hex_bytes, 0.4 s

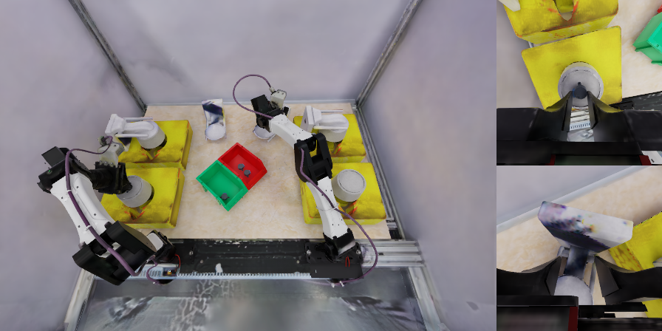R 103 787 698, 39 54 74, 89 -1 -46, 70. L -451 668 311, 12 83 54, 98 -2 -20, 29. Camera 857, -3 87 49, 100 3 0

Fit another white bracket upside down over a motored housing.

8067FC8018008008002C27F77FE8087FE7F37F4FFF
